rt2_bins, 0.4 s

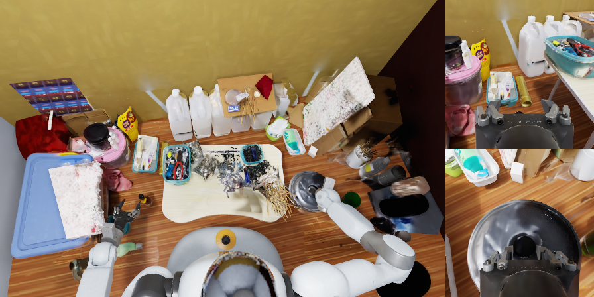R 461 -492 195, 41 -14 -90, -33 -95 0, 40. L 370 451 311, 86 -12 -50, -14 -99 0, 75. Camera 46 39 1593, 43 -2 -90, 0 -100 2

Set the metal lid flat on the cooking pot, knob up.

0 130 130 121 128 128 129 255 128 128 128 128 128 128 66
